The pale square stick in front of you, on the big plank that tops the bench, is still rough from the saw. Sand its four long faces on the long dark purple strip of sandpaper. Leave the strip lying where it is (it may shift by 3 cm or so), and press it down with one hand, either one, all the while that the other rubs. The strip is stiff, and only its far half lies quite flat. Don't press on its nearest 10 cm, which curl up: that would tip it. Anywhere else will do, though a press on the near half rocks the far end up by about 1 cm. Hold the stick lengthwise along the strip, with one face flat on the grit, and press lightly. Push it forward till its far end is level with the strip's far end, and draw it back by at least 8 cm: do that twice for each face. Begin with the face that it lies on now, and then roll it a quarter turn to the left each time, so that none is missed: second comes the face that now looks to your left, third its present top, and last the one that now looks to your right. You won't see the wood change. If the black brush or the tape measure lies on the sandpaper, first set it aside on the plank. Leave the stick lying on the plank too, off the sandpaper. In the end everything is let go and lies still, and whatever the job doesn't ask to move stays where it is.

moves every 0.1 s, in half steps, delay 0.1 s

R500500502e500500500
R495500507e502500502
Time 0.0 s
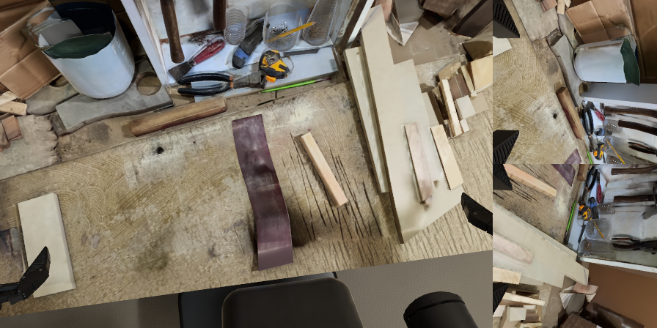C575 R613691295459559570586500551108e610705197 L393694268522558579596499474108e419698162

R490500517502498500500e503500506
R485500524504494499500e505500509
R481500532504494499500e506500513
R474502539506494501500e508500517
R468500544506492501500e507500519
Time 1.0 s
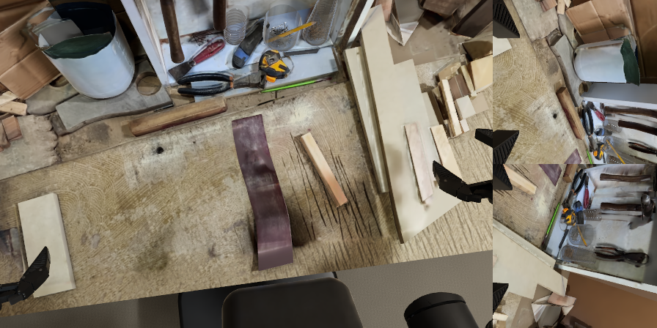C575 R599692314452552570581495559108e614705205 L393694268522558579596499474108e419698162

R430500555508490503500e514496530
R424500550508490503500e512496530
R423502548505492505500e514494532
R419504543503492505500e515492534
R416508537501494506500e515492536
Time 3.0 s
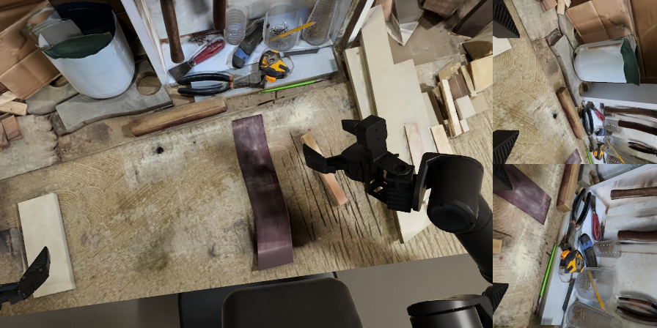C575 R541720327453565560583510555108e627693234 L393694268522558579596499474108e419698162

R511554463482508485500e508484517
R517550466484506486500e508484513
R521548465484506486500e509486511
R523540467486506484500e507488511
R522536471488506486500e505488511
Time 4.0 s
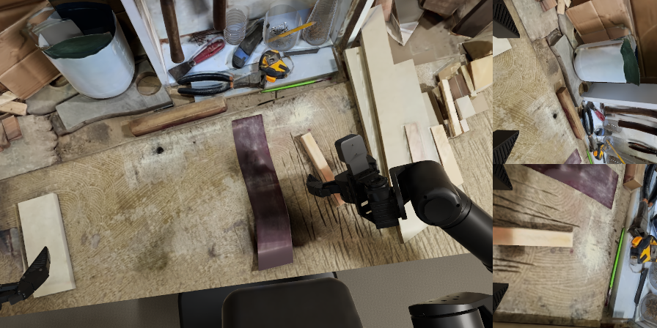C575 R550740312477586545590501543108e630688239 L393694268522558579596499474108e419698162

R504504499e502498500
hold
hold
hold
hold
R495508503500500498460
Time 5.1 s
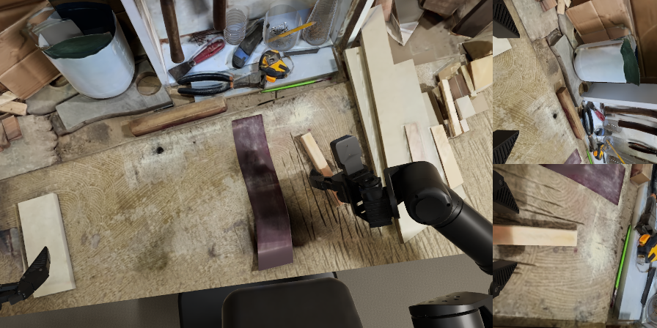C575 R550745313479587545591500542061e628690240 L393694268522558579596499474108e419698162

R496504501500500500460
R498500502500500500460
R498500502500500500460
R498500500500500500471
R498500500500500500474
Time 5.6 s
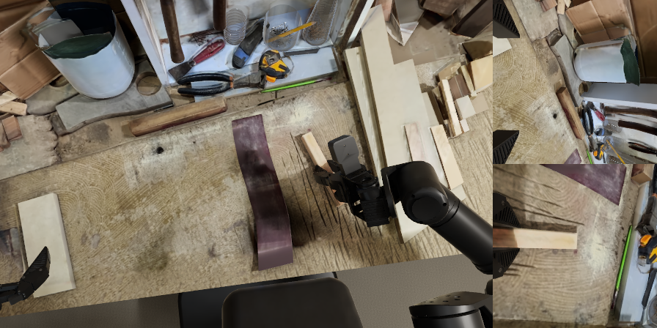C575 R549745313479587545591500542026e627691240 L393694268522558579596499474108e419698162

R498500500500500500474
R498500500500500500474
R498488500
R500476500
R500468502
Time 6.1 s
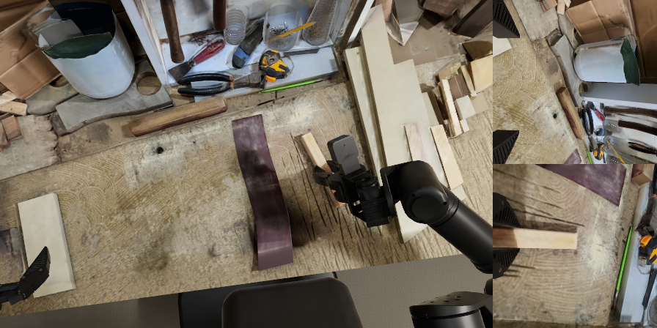C575 R549744313479587544591501542026e627691240 L393694268522558579596499474108e419698162

R503466505
R501466504
R503478506
R501492506
R502498502
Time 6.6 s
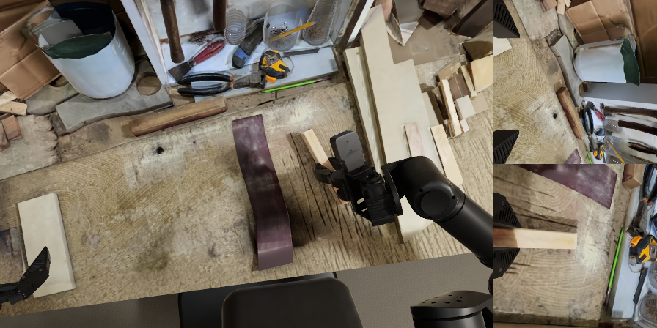C575 R549738313479587545591500542026e628689243 L393694268522558579596499474108e419698162

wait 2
R490498499 L512504504498498500500
R480498497500504500490 L521506507496498499500
R471498494 L529506508494498501500
R469498492500504502490 L529506510494498501500
R471496494 L531506510496500501500
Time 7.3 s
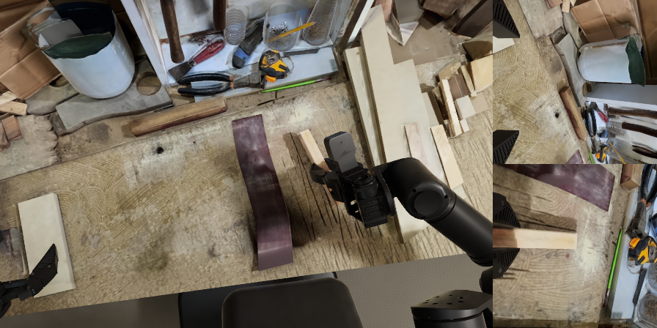C575 R546738312480587545591500541026e625691244 L396696269520560577597498476108e418698162

R469496492498504502490e485506520 L531506510496500501500
R471498494e487502520 L529506510494498499500
R473498494500502500490 L529506510494498499500
R471498494500504500490 L529504510496498501500e485494508
R469498492 L531504510496500501500e482494510
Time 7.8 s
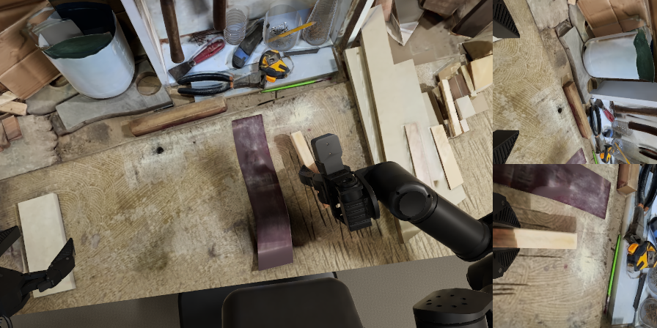C575 R539738311482587546593500536026e621694248 L404698271519565574598496479108e415699166

R469498492500504502490e489498523 L523506507494498503500
R471498494e492492527 L527506510496498501500
R475498494500504498490 L523504507496496501500
R475498494 L514504504494494501500e464450483
R471498492498504502490e483500522 L516506504492496501500e465454489
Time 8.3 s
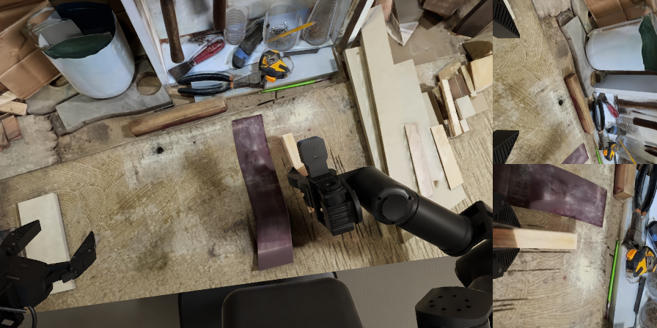C575 R532737309484587546595500532026e616696252 L412700274517568571598496480108e410694166

R473498494e486494526 L515508506494496501500
R475498494500502498490 L519508507494496501500
R473498494500504498490 L525508508494498499500e474446480
R469500494500504500490 L521510509494498499500e476428466
R474498496500504500490 L524518501490498501500
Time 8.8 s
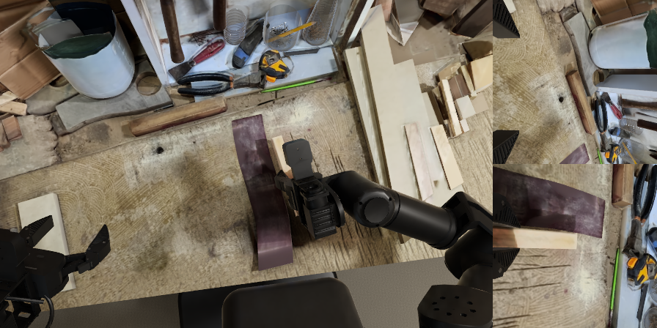C575 R525737307486588546596501528026e611696258 L418701276515571569599496484108e402684164

R478498495 L526514502490498501500
R478498495500502498490 L526512504492498499500
R477500495500504498490e488454555 L525514506494498499500e480452497
R476500497 L527512506494498499500e479452503
R476500497502502498490 L530514502492498501500
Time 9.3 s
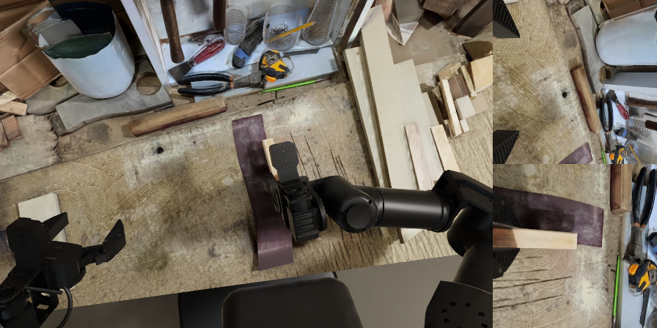C575 R518737305487588546597501524026e609687270 L424703278513575565599494487108e397671163

R473498494500504500490e473456551 L527512506492498501500
R474498496500504498490e468452552 L530514504492498501500
R476498499 L528512504492498501500
R484498498 L520508501
R490504499e485478520 L516508502
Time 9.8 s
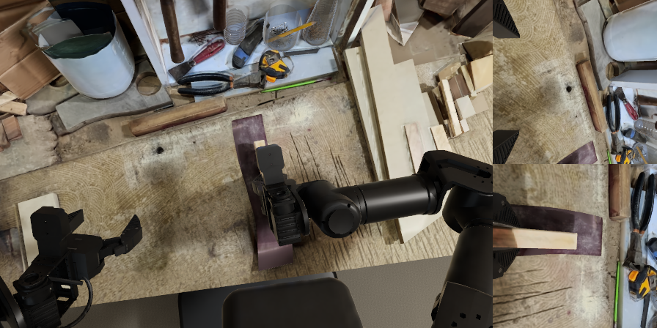C575 R512737304489588546598501522026e603679280 L431705280510579561599495490108e391663168

R490510499e485480518 L520508503496500499500e489498519
R488510498 L522508503494500499500
R488510498 L519506507496498499500
R490508499 L516506504
R490510497e486484514 L518508501496500499500
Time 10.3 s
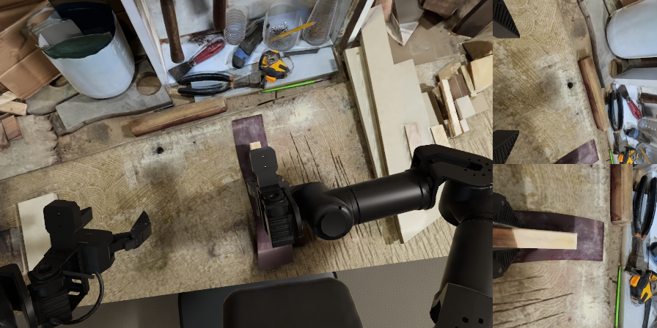C575 R510739304490588546598500522026e599677283 L435707281510580559599494491108e388661173

R490510497e485478518 L516506500
R494506501 L514506500496500499500
R494504501 L514506500
R494504499 L512506502
R494504499e486482514 L510504499496500499500
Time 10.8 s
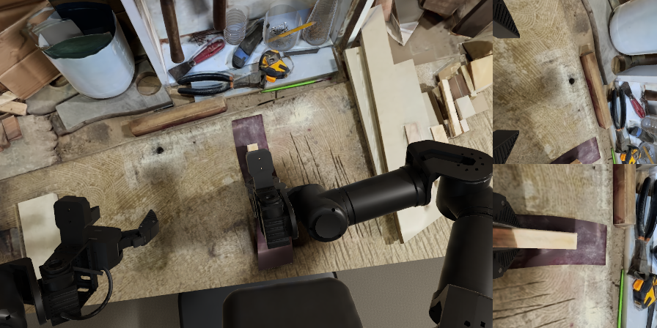C575 R508741303490588546598500522026e597675285 L438708282509582557600494492108e386660177

R494506497e486476516 L510504501
R496502501 L508504503
R496504499 L506504501
R496504499 L504504501498498500500
R496502499e486480512 L506504499
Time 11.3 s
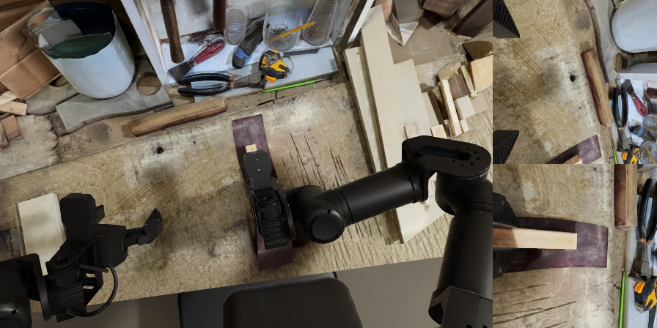C575 R507742303490588546598500522026e595672287 L440708283509583556600494493108e385659179

R496502499e484474516 L508504499
R498500502 L506502499
R498502500 L504502499
R498504500
R498504500e486480510
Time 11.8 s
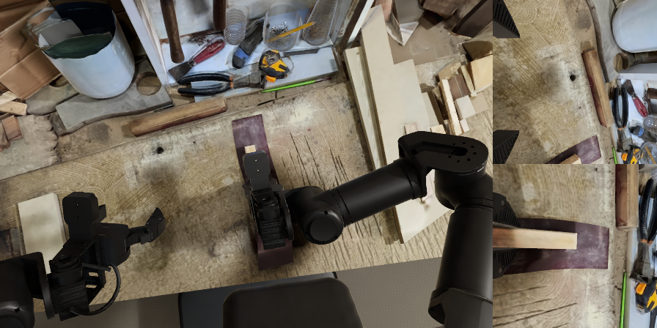C575 R507743303490588546598500522026e593669289 L440709283509583555600493493108e384658180

R498506500e484476514 Le499508508
R500502502 Le499510508
R500504500
R498504500
R498506500e486482510
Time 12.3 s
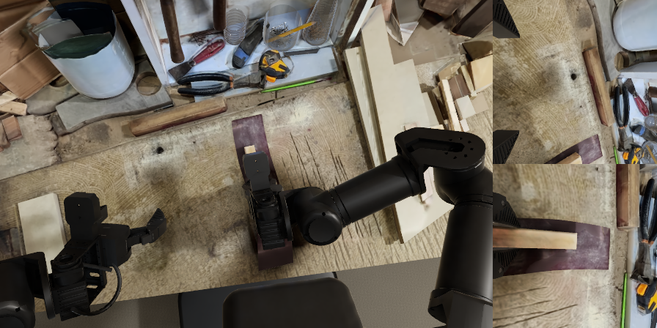C575 R506744303490588546598500522026e591666290 L441709283509583555600493493108e384659181

R500504500500502500530e487480508
R503504496500500498530
R503504496500500500527
R500500500500500500511
hold
